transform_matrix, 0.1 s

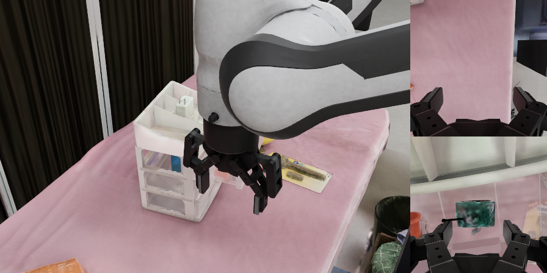R 467 -67 165, 0 -1 -100, 2 -100 1, 62. L 332 245 309, -1 -1 -100, -100 1 1, 85. Camera 114 689 760, 42 -71 -57, -87 -50 -1
right matrix: 1.000 0.021 0.004 0.467 0.021 -1.000 -0.005 -0.067 0.004 0.006 -1.000 0.165; gripper: 0.062
left matrix: -0.006 -1.000 -0.008 0.332 -1.000 0.006 -0.015 0.245 0.015 0.008 -1.000 0.309; gripper: 0.085

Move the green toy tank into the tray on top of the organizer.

right matrix: 1.000 0.020 -0.002 0.468 0.020 -1.000 -0.001 -0.065 -0.002 0.001 -1.000 0.155; gripper: 0.063
left matrix: -0.006 -1.000 -0.008 0.332 -1.000 0.006 -0.015 0.246 0.015 0.008 -1.000 0.309
